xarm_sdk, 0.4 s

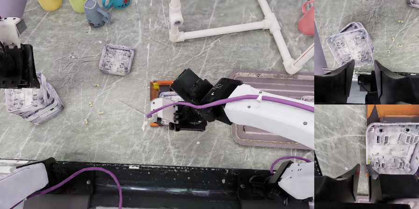R 173 -66 38, -2 35 -94, 100 6 0, 19. L 240 363 177, 38 3 -93, 3 -100 -2, 46. Camera -2 7 706, 34 3 -94, 3 -100 -2
right.set_servo_cartesian([172.9, -65.9, 37.7, -179.7, -20.8, 93.1])
right.set_gripper_position(187)
left.set_servo_cartesian([240.2, 363.2, 177.4, -178.9, -22.2, 1.4])
left.set_gripper_position(453)

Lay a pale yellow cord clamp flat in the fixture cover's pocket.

right.set_servo_cartesian([174.5, -59.4, 35.6, -180.1, -22.2, 93.3])
right.set_gripper_position(179)
left.set_servo_cartesian([212.2, 374.7, 173.5, -179.0, -21.5, -36.5])
left.set_gripper_position(459)
